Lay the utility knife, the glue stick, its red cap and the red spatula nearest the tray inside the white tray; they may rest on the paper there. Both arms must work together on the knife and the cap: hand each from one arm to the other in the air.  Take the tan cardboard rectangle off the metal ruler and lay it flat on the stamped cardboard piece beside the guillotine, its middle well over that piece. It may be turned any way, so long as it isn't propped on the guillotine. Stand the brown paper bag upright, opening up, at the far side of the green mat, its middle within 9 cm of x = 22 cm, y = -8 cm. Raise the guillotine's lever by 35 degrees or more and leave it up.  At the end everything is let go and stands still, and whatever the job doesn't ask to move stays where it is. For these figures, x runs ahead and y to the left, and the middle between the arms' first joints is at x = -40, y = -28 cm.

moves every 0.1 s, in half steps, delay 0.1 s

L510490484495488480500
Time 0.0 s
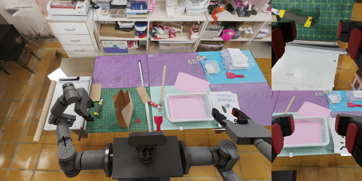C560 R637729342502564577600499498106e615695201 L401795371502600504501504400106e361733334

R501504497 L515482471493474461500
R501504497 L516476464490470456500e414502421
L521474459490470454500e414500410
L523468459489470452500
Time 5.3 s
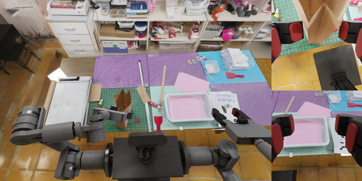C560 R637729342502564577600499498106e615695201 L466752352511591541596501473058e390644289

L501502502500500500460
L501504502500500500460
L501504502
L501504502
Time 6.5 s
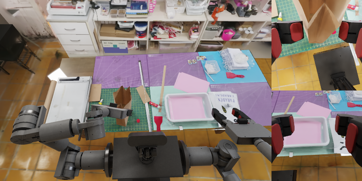C560 R637729342502564577600499498106e616693202 L466743354511590541596501474058e390644290

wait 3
R469524528488482493500 L492500539
R437546554476466487500 L484500580
R426554563472460487500 L482498594499500498490
R426558563469460486500 L482498594
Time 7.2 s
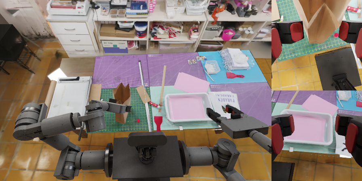C560 R627737350494574567598492518106e624677213 L464743366511591540596501473058e390646296

R426562559472462487500 L484500594
R421560559472462487500 L482500594499498498490
R421560559474466488500 L482500594e509516538
R421564557475468489500 L482500594e512516536
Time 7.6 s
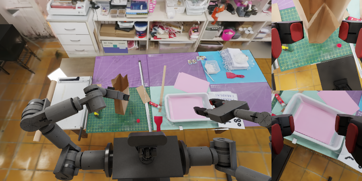C560 R613747362487585550590489542106e631653237 L461743383512591540596499473059e390650305

R419564553477470489500 L484500594501500497490
R418566551479472488500 L481500593
R417566550480474490500 L482504585
R418564547481476491500e453492650 L485510576
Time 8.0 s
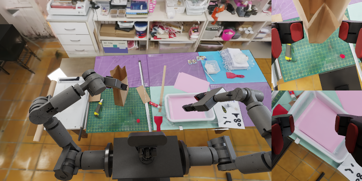C560 R594762375485594531576491564106e625641275 L457742406514590541596498473059e393654315

R416568546483478492500 L489516558
R413570545486480493500 L492524544499500498490
R413570541489484494500 L496532524
R410570540489484494500 L499538512
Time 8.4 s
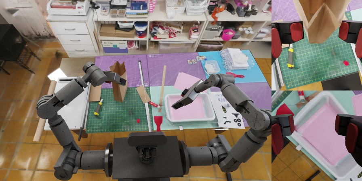C560 R576775385487597520565494575106e612643303 L455747415514590541596497473059e395658321

R409572538489486494500 L500542504
R409574536489488496500 L499542503
R406574535491488495500 L498524501500500500540
R409568538491490495500 L500502500500500500540
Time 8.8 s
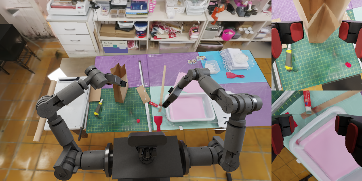C560 R560788393488598513558496581106e598653321 L455754415514590540596497473059e393660322

R410570533491490495500 L500498500500500500540e507494497
R408570534491488495500 L500498500500500500514
R445546515495492498500 L500498500500500500526
R484516499 L500500500500500500505
